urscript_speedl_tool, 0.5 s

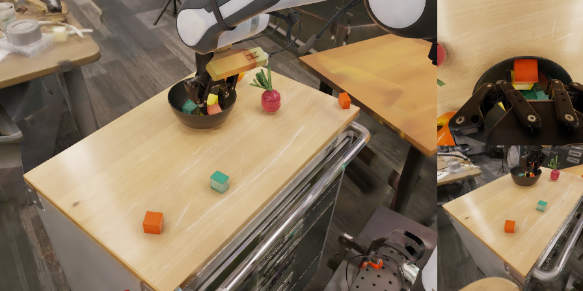R -15 628 853, 0 100 -1, -82 0 -57, 48. Camera 686, 0 66 75, 100 0 0

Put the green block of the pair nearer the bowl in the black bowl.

speedl(in_tool([0.013, 0.008, -0.063, 0.00, 0.00, -0.03]), a=5)
rq_move(115)
